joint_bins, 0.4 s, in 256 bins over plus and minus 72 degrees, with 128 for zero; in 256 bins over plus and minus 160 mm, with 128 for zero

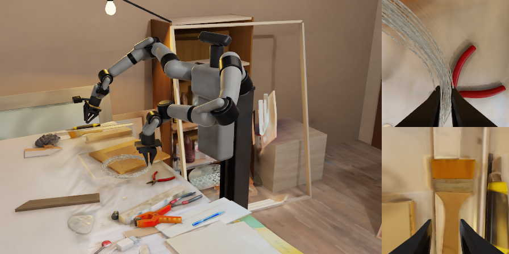R joints -15 107 -31 -98 91 31 -7, 395 -586 83, 40 -16 -90, -17 -98 9, 29. L joints -56 36 -77 -126 -27 61 -79, 389 16 63, 0 1 -100, -94 34 1, 11. Torso joints 704. Base. Camera 1197 1406 805, -56 -76 -34, -81 59 0

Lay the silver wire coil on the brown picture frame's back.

128 128 128 128 128 128 128 83 126 89 114 136 126 160 127 0 128 128 128 128
